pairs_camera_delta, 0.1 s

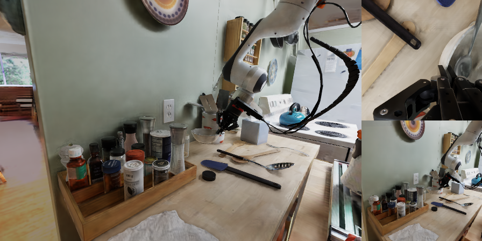R 189 59 800, -53 84 13, -84 -50 -21, 6. Camera 331, 4 -97 -22

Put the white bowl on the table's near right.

position x=+3 y=+0 z=+0 rotation rx=+0.3 ry=-0.1 rz=+0.0 grip=-6
